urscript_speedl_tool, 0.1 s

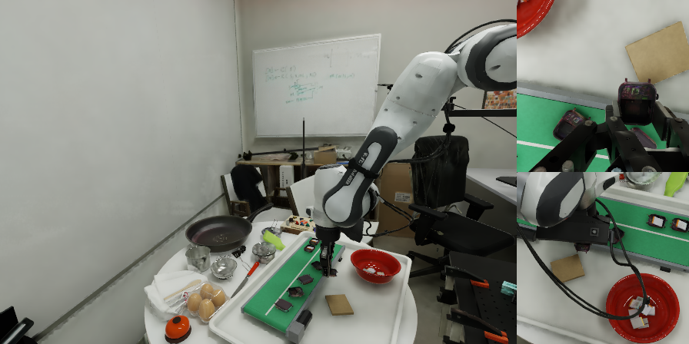R 200 511 725, 0 100 0, -40 0 -92, 36. Camera 604, -1 24 97, 100 4 0

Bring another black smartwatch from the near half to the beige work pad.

speedl(in_tool([0.045, 0.090, 0.103, -0.02, -0.02, -0.19]), a=5)
rq_move(255)
